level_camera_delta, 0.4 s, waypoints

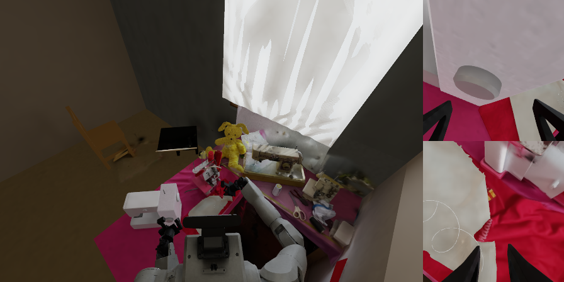R 82 1265 683, -59 80 7, 13 0 99, 30. L -270 1165 421, -5 58 81, 86 -39 33, 90. Camera 1321, -1 71 70, 100 2 0

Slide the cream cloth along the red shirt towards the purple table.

R509531498500501499501 L502499502500500500499
